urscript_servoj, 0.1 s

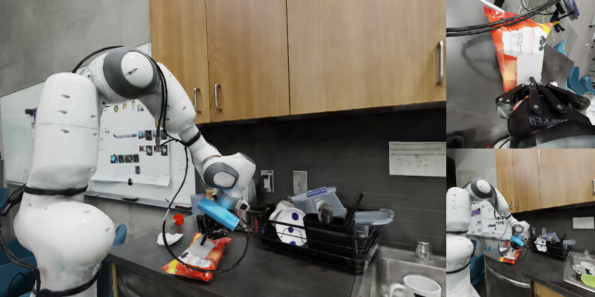R joints -1 7 -6 -133 34 122 -48, 463 44 72, -15 48 -86, -27 82 51, 0. Camera -209 -536 429, 82 58 -3, 58 -82 -4
servoj([-0.0117, 0.1171, -0.1069, -2.3194, 0.5853, 2.1329, -0.8357])
rq_move(255)

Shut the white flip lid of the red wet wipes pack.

servoj([-0.0198, 0.0598, -0.1253, -2.2719, 0.5240, 2.0305, -0.7726])
rq_move(139)
